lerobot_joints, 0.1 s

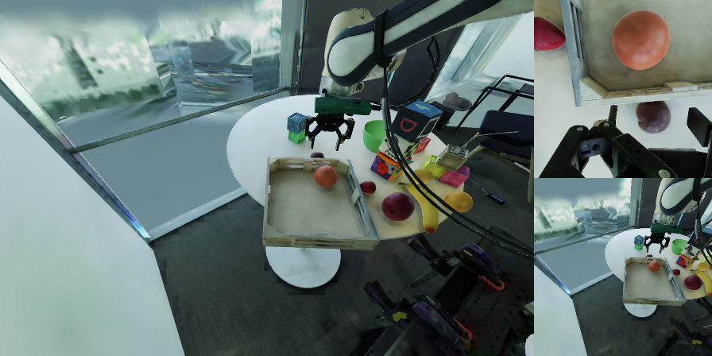R joints -19 36 19 -95 -9 122 46, 652 -16 94, -13 8 -99, 66 75 -2, 74. Camera 315 438 493, 58 -39 -72, -55 -83 0
{"j1.pos": -18.9, "j2.pos": 36.2, "j3.pos": 18.9, "j4.pos": -94.6, "j5.pos": -8.6, "j6.pos": 122.1, "j7.pos": 46.0, "grip.pos": 85}

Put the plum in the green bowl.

{"j1.pos": -19.5, "j2.pos": 42.2, "j3.pos": 19.6, "j4.pos": -85.1, "j5.pos": -7.6, "j6.pos": 115.9, "j7.pos": 41.3, "grip.pos": 85}
